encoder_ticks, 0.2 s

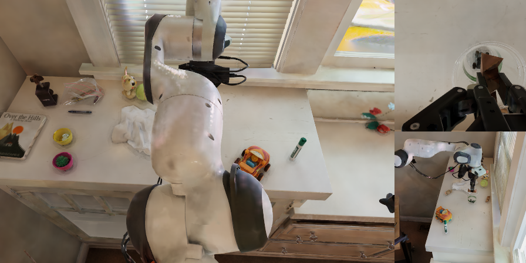R joints 1 41 -28 -58 18 96 -1, 713 -192 130, -2 1 -100, 36 93 0, 20. Camera 147 5 775, 55 -18 -82, -30 -95 0
2061,2518,1732,1384,2250,3135,2037,20

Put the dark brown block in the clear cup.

2078,2509,1734,1301,2249,3215,2028,0
